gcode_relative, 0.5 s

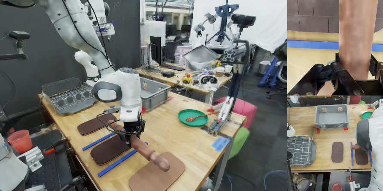R 453 -76 69, -3 0 -100, 99 13 -3, 50. Camera 219 -526 546, 51 75 -43, 81 -58 -5

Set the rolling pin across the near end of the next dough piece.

G91 G1 X-56.5 Y28.7 Z-4.4 A-0.2 B0.1 C-0.2 S10.1
